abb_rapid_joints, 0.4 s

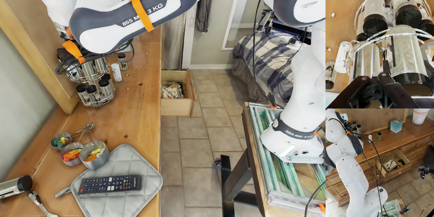R joints 24 34 -20 -76 -16 124 63, 791 39 207, 34 -36 -87, 72 69 0, 44. Camera 384 500 485, 18 -70 -69, -97 -23 -2
MoveAbsJ [24.0,34.2,-20.3,-75.8,-16.3,124.5,62.6], vmax, fine, tool0;
g_MoveTo 43.5;

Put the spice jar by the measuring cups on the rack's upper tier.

MoveAbsJ [23.9,34.8,-20.5,-75.5,-16.4,125.2,62.8], vmax, fine, tool0;
g_MoveTo 3.3;
